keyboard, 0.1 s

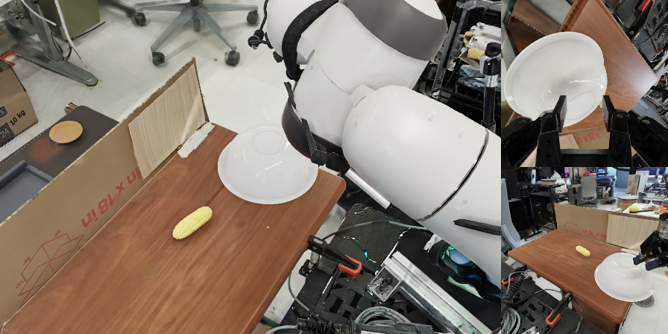R 96 680 767, -32 77 -55, 14 -54 -83, 45. Camera 790, 0 73 68, 100 0 0

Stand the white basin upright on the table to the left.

> d7 f1 w4 k1 e1 x1
